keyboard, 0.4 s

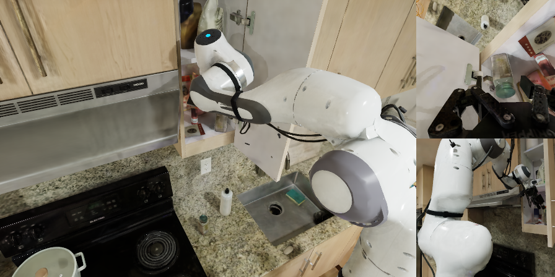R 58 507 819, 17 89 41, -91 -2 41, 70. Camera 1282, 1 61 79, 100 -1 0

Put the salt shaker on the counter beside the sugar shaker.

> d3 f20 w20 e1
